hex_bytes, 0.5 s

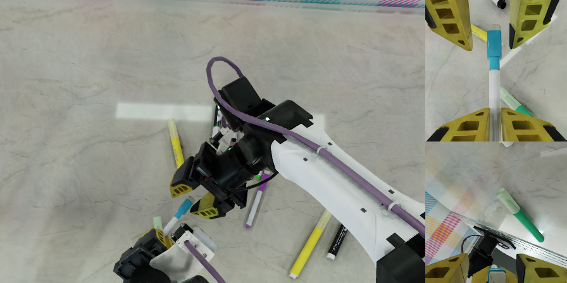R -40 663 145, -70 63 -33, 70 51 -50, 37. L -78 653 80, 5 69 72, 68 51 -53, 8. Camera 755, 0 94 35, 100 0 0

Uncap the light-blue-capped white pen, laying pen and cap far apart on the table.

8037F38028008037F99DD7F380380D80C7F2812FFF
